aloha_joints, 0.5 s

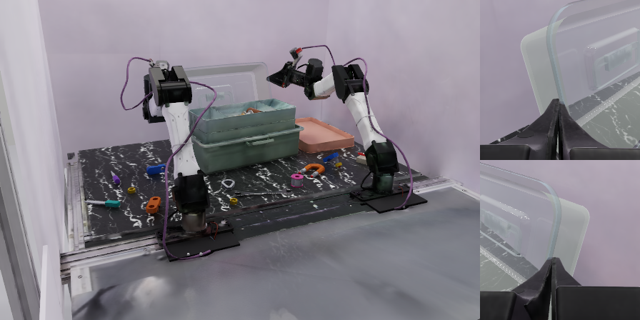R joints -5 139 111 50 -48 16, 655 -229 263, 69 69 24, 71 -71 1, 1. L joints 0 121 81 55 32 -8, 602 210 249, 82 -53 21, -54 -84 1, 1. Camera -919 553 583, 86 -35 -37, -38 -93 0
[0.001, 2.119, 1.420, 0.954, 0.556, -0.143, 0.01, -0.087, 2.426, 1.935, 0.876, -0.835, 0.287, 0.01]

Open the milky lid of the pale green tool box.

[0.032, 1.756, 1.225, 0.539, 0.677, 0.011, 0.48, -0.206, 2.079, 1.752, 0.348, -1.057, 0.034, 0.49]
